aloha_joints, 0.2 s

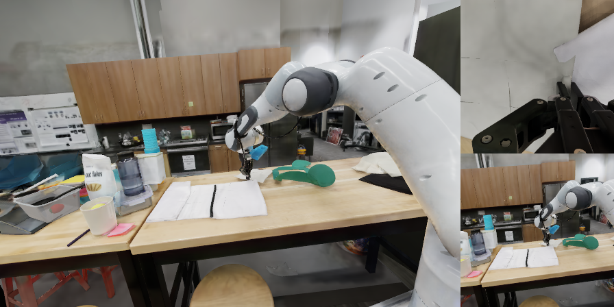R joints 23 36 -15 -89 3 130 -33, 716 114 38, 10 -10 -99, -67 73 -14, 9. Camera -107 413 411, 94 -24 -25, -27 -96 -9
[0.403, 0.632, -0.265, -1.550, 0.046, 2.266, -0.582, 0.10]

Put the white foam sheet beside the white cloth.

[0.433, 0.619, -0.288, -1.560, 0.012, 2.269, -0.534, 0.00]
